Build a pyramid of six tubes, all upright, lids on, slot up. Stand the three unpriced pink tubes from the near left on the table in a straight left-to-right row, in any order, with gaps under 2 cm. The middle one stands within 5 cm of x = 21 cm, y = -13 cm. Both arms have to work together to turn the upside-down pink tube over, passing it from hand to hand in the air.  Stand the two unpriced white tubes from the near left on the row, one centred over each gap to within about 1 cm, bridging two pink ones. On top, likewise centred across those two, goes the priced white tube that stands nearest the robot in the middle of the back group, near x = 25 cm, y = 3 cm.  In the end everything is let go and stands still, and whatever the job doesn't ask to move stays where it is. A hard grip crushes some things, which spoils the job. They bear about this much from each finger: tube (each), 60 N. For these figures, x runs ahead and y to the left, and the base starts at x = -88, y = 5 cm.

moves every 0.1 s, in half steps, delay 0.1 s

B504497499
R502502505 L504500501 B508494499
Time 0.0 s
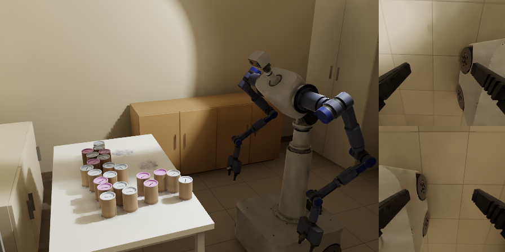C520 R584823832486599494465501594082e660701866 L661824631486599494464501593082e738700658

R502502505 L504500501 B512492499
B515490499
B516489500
B516489500
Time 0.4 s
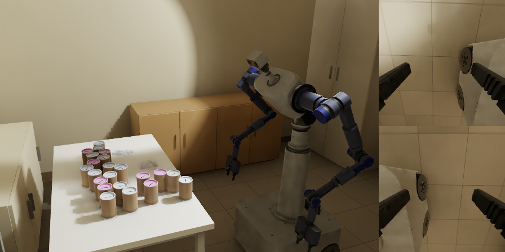C520 R581823832486599494465501594082e657701867 L658824632486599494464501593082e735700659

B516489499
B516489499
B516489499
B516489499
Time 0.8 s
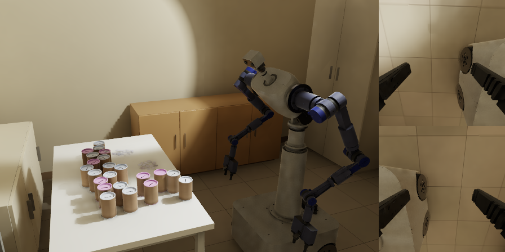C520 R576823834486599494465501594082e652701868 L653824633486599494464501593082e730700660

B516489500
B515489500
B515489499
B515489499
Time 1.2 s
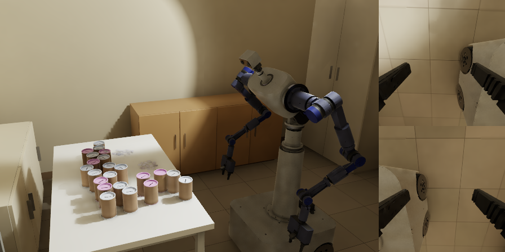C520 R572823835486599494465501594082e648701869 L648824634486599494464501593082e725700661

B516489499
B516488500
B516488500
B516488499
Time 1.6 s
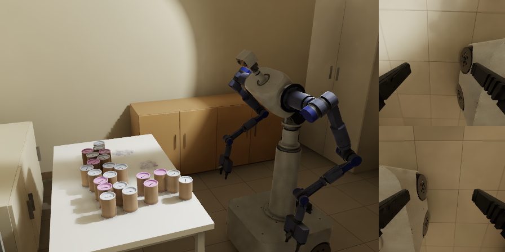C520 R567823836486599494465501594082e643701870 L643824635486599494464501593082e720700662

B516489499
B515489499
B515489499
B515489500
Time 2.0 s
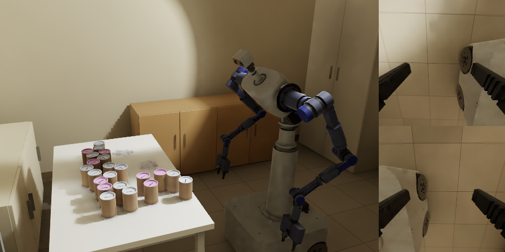C520 R562823837486599494465501594082e638701871 L638824637486599494464501593082e715700663

B516489500
B516489500
B516489499
B516489499
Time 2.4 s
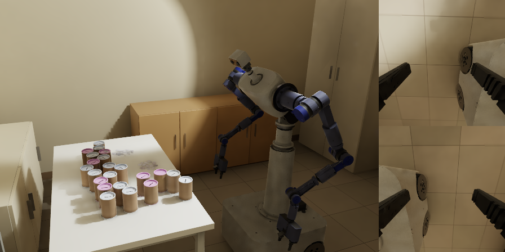C520 R558823839486599494465501594082e634701872 L634824638486599494464501593082e711700664

B516489499
B515489499
B515489500
B515489500
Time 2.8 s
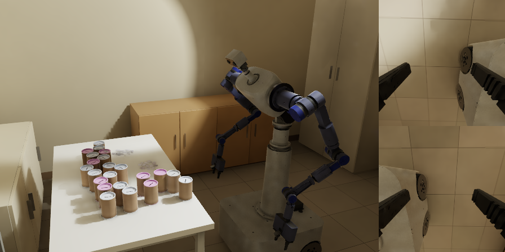C520 R553823840486599494466501594082e629701874 L629824639486599494464501593082e706700665

B516489499
B516489499
B516488499
B516488500
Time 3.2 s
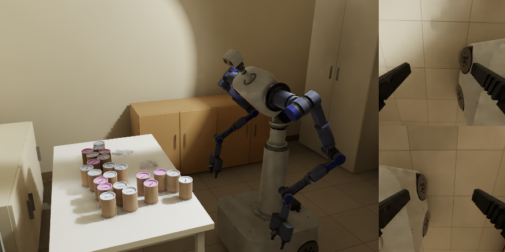C520 R548823841486599494466501594082e625701875 L624824640486599494464501593082e701700666

B516488500
B516489499
B516489499
B515489499
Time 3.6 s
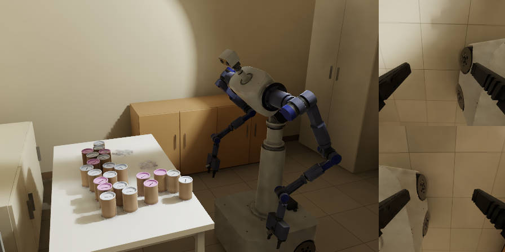C520 R544823842486599494466501594082e620701876 L619824641486599494464501593082e696700668

B515489500
B515489500
B516489499
B516489499
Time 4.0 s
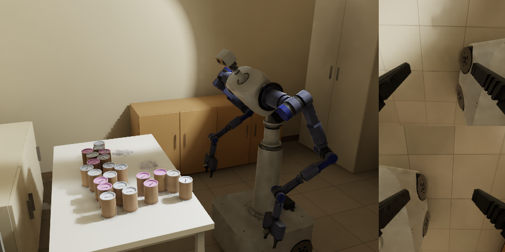C520 R539823844486599494466501594082e615701877 L614824643486599494465501593082e691700669

B516489500
B516489500
B515489499
B515489499
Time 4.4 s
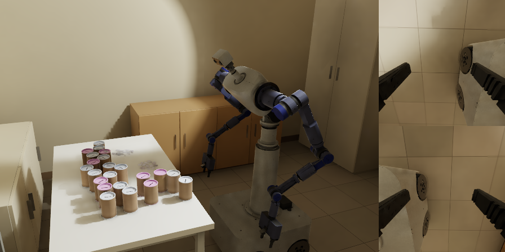C520 R534823845486599494466501594082e611701878 L609824644486599494465501594082e686700670

B515489500
B516489500
B516489499
B516489499
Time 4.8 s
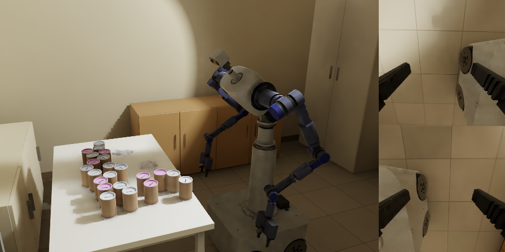C520 R530823846486599494466501594082e606701880 L605824645486599494465501594082e682700671

B516488499
B516488499
B516488500
B516489500
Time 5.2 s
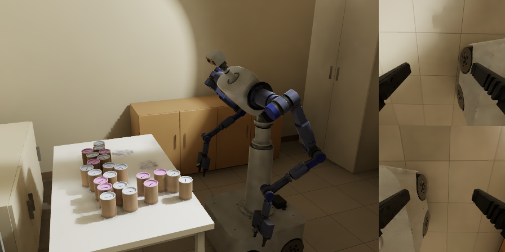C520 R525823848485599494466501594082e601701881 L600824646486599494465501594082e677700672

B515489499
B515489499
B515489499
B516489500
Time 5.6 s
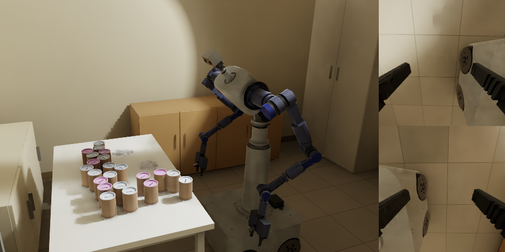C520 R520823849485599494466501594082e597701882 L595824647486599494465501594082e672700673

B516489500
B516489499
B516489499
B515489499
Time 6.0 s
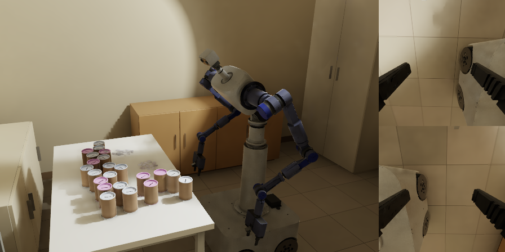C520 R516823850485599494466501594082e592701883 L590824649486599494465501594082e667700674

B515489500
B515489500
B516489499
B516489499
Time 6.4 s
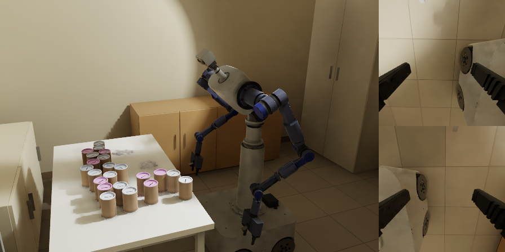C520 R511823851485599494466501594082e587701884 L585824650486599494465501594082e662700676

B516489499
B516489499
B516489500
B516488500
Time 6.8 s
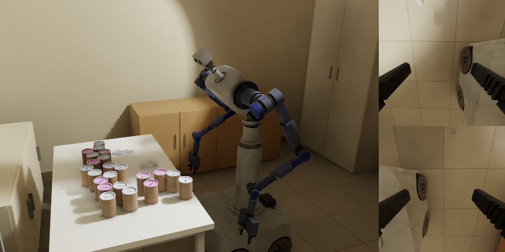C520 R507823852485599494466501594082e583701886 L581824651486599494465501594082e658700677

B516488499
B515488499
B515489499
B515489500
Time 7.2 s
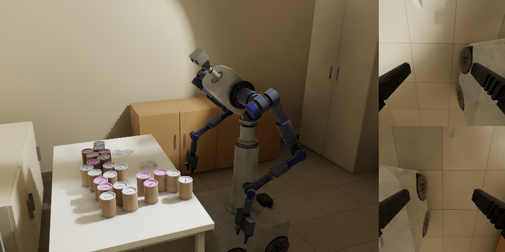C520 R501823854485599494467501594082e578701887 L575824652486599494465501594082e653700678

B516489500
B516489499
B516489499
B516489499
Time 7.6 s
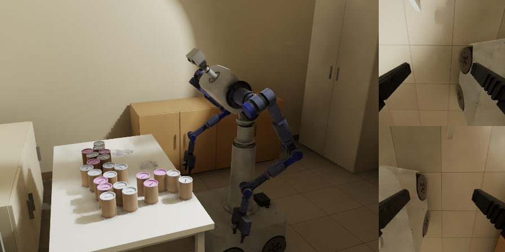C520 R497823855485599494467501594082e573701888 L570824654486599494465501594082e648700679

B516489499
B515489500
B515489500
B515489499
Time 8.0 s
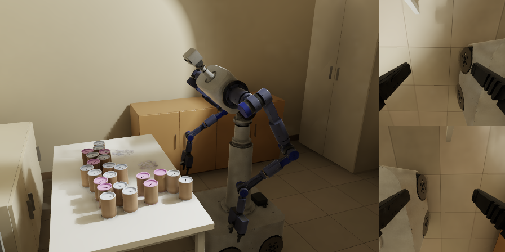C520 R492823857485599494467501594082e569701889 L566824655486599494465501594082e643700680

B516489499
B512491500
B508494500
hold
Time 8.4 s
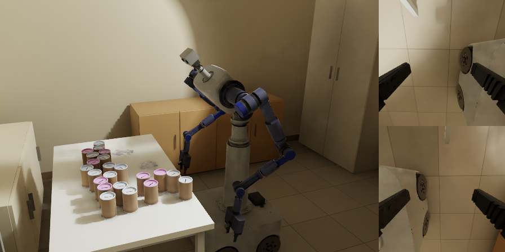C520 R488823858485599494467501594082e565701891 L561824656486599494465501594082e639700681

hold
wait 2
R499478485492502497500 L494478500499502502500
R499458468486504493500 L489456502
R497436448477506488500 L482432502501506504500
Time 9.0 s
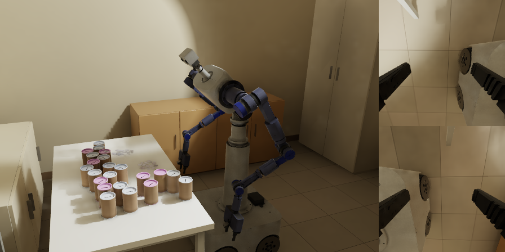C520 R487820855487599490468505595082e564700892 L559821656485599494466501594082e639699682

R496420433471508486500 L478414503501508504500
R492416432471508487500 L476408502499506504500
R493416430469508487500 L473408503498508506500
R492416432469508485500 L471408503500508506500
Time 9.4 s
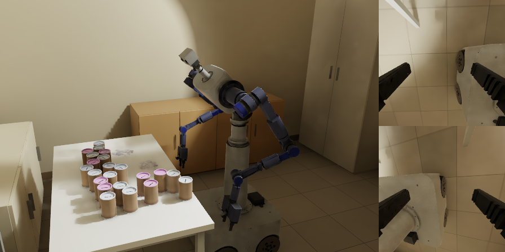C520 R486803841496595470475529593082e562699898 L554802656482598494470500596082e644694681

R490416433471508486500 L470410500501506504500
R489416430469508485500 L468410499501506504500
R487416430469508485500 L468408501500508506500
R484414431469510485500 L466410501498508506500
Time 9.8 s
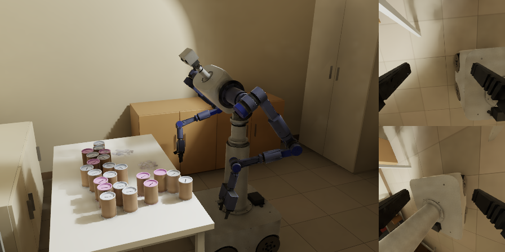C520 R485785826504586448486552584082e558701899 L548783656478597495476499597082e647692678

R484414431469510485500 L465412498498506506500
R482416430471508487500 L466414499501508504500
R480416429469508487500 L463412497501508504500
R479418429469508485500 L461412497498506506500
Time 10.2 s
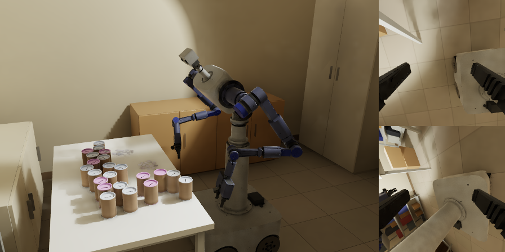C520 R481766811509571430498571571082e554705896 L541763657475597496482499598082e645693674

R477416428469508485500 L456412497498508506500
R476416430469508487500 L455414497500508506500
R473416431469510487500 L451414493500506506500
R472418431469510485500 L451416493500508506500
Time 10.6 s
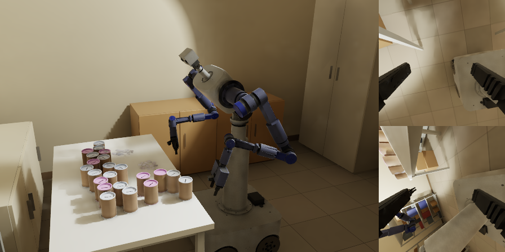C520 R476748796511551415511585552082e550710888 L532745656471596497487499599082e635701668

R472418431469508485500 L446414491499508508500
R470418430469508485500 L445416489497506508500
R467418431469508485500 L446418489498508506500
R463418432469508487500 L444418491500508506500
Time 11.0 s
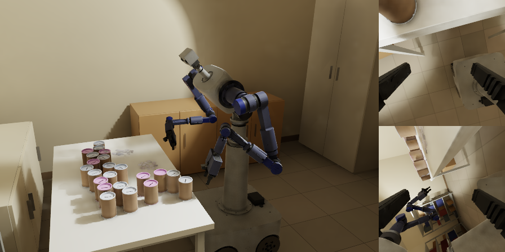C520 R470730781509529405524592530082e545714877 L522727655467594499493499600082e613712659

R461420431469508487500 L440418489499506508500
R461420431469508485500 L437418486497508508500
R460420433469510485500 L437420486498508506500e348488427
R456422431469510485500 L433420487498506506500e359470420
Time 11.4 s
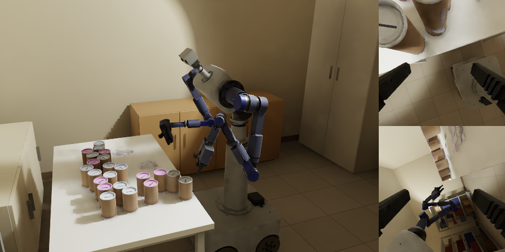C520 R462713766505505400536593507082e541717862 L510710653463593501499499600082e581716648

R454424433469508485500 L433422485497508508500
R451422434469508487500 L429424483499508508500
R451422434469510485500 L431430484500508506500e412436420
R449424433469510485500 L431432480498508506500e422434432
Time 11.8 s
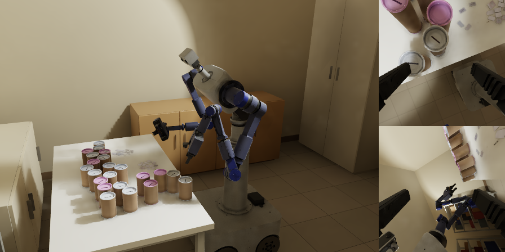C520 R451696752498482402546587483082e537716845 L496694651460591503504499600082e555707633

R447426435469508485500 L429430479497508508500
R455440448474506489500 L442446484498506506500
R465454460480506491500 L453462488e475450451
R482478479489502494500 L474480495e498466457
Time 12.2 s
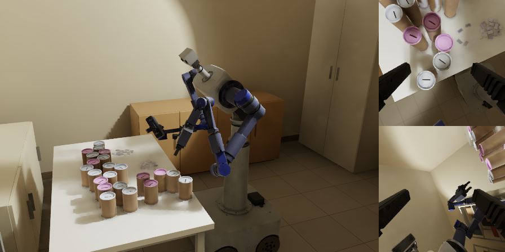C520 R441682740489463408552577463082e533713829 L482682647457590504509500600082e541696623

R497494497 L496494494
hold
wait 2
L491504501500504500500e504498495
L471516498499510496500e506488483
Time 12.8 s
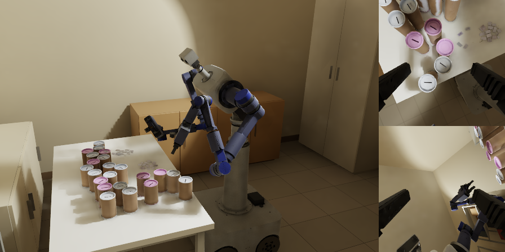C520 R440680738488460409554574460082e532712825 L480680646456590504510500600082e541692618

L446532491497514490500e507474468
L426548480496516486500e509460457
L420564463497516484500e512452449
L423576443496512486500e516452448
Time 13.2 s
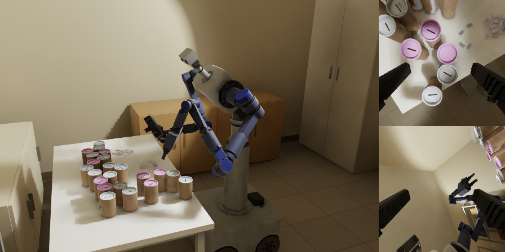C520 R440680738488460409554574460082e532712826 L467689644465593507522501598082e543686611

L430578427498506489500e519452454
L445572417499500491500e518458460
L462558421500498494500e517468470
L477532450e510480482
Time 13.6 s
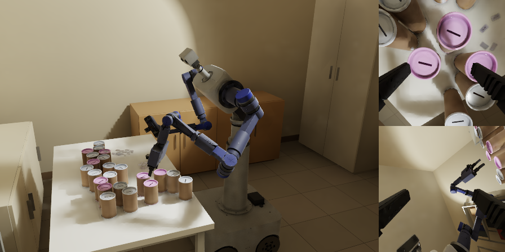C520 R440680738488460409554574460082e532712826 L453705629472596507526500596082e546677602

L492510480e505492493
L499502496
hold
hold
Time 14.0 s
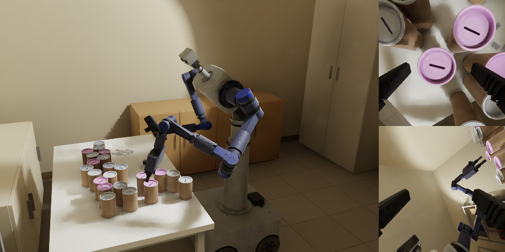C520 R440680738488460409554574460082e532712826 L451708624473596507526500597082e547675600

hold
L501510496
L501522490
L502526488
L504526489
L503520492
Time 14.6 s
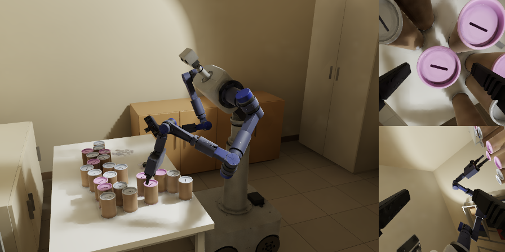C520 R440680738488460409554574460082e532712826 L451711623473596508526500597082e549676600

L501520498
L500526500
L503530499
L502528501
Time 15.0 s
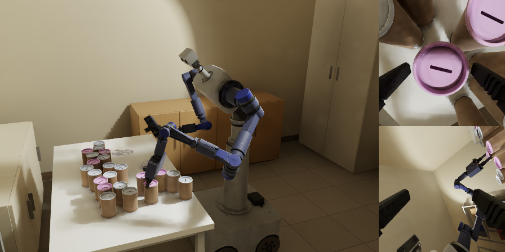C520 R440680738488460409554574460082e532712826 L451716622473596508526500597082e551677600

L500528500
L500524500
L502512501500498500475
L502502501500498500475
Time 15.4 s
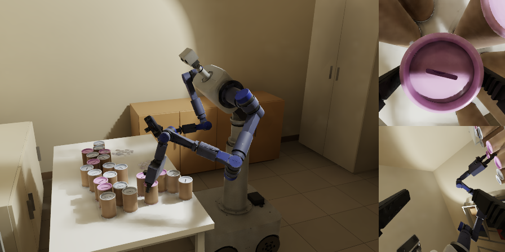C520 R440680738488460409554574460082e532712826 L452721622473596507526500597076e552679601

L500500500500500500487
L500502500500500500487
L500500500500500500487
L496478494
L491456488
L491424495
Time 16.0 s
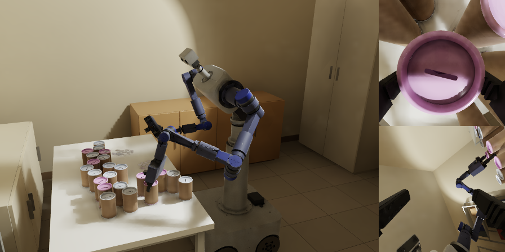C520 R440680738488460409554574460082e532712825 L451719621473596507525500597070e551678601

L495398502
L492390510
L490392516
L488392523
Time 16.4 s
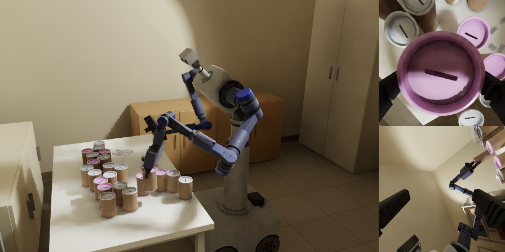C520 R440680738488460409554574460082e532712825 L450699622474596507525500597070e543670599

L483394530
L480398538
L478400543
L473406552
